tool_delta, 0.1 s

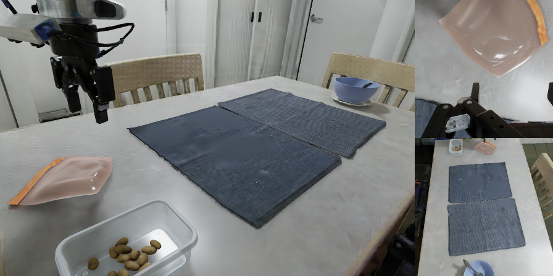R -221 201 458, -1 100 -2, -83 0 56, 81. Camera 314, 2 46 89, 100 -5 0

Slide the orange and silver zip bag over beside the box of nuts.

R499497496500498502499
